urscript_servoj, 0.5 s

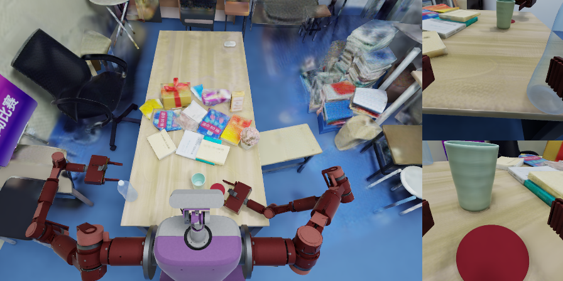R joints -9 49 -36 -110 105 -39 -50, 369 -104 75, 53 82 -22, 85 -53 7, 92. L joints 31 36 -49 -57 -137 94 98, 452 481 114, 2 -96 -29, -100 -2 2, 91. Camera -108 -29 1334, 54 -2 -84, 0 -100 2
servoj([-0.1540, 0.8528, -0.6336, -1.9156, 1.8362, -0.6871, -0.8644]) # right
rq_move(0) # right
servoj([0.5352, 0.6211, -0.8611, -0.9916, -2.3838, 1.6387, 1.7126]) # left
rq_move(2) # left

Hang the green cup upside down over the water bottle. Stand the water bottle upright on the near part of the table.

servoj([-0.5091, 1.0900, -0.5147, -1.9430, 2.0924, -1.1280, -1.2551]) # right
servoj([0.8594, 0.5215, -0.9825, -1.0490, -2.5358, 1.6943, 1.9189]) # left
rq_move(1) # left
